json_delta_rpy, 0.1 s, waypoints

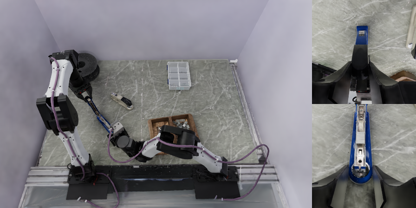R 216 214 18, 72 65 -23, 68 -74 2, 38. L 345 335 158, 1 -1 -100, 67 -75 1, 27. Camera -177 12 962, 51 -2 -86, -2 -100 2

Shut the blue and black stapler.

{"right": {"position": {"x": 0.0, "y": 2.1, "z": 1.9}, "rotation": {"roll": 0.1, "pitch": 0.0, "yaw": 0.0}, "grip": 0.00}, "left": {"position": {"x": -36.8, "y": -46.5, "z": -1.5}, "rotation": {"roll": -0.2, "pitch": 2.3, "yaw": -0.2}, "grip": 0.19}}
